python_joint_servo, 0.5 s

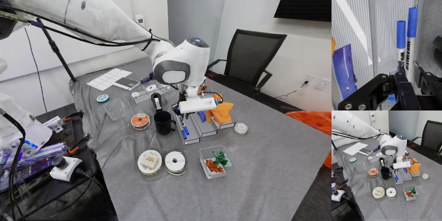R joints -42 48 14 -84 -6 129 -93, 619 -335 83, 1 11 -99, -90 44 4, 19. Camera 307 -658 536, 40 62 -67, 81 -58 -6
arm.servo_j([-0.724, 0.844, 0.251, -1.473, -0.106, 2.254, -1.621])
arm.gripper.move(0.019)

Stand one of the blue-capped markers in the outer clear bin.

arm.servo_j([-0.720, 0.872, 0.256, -1.500, -0.127, 2.334, -1.645])
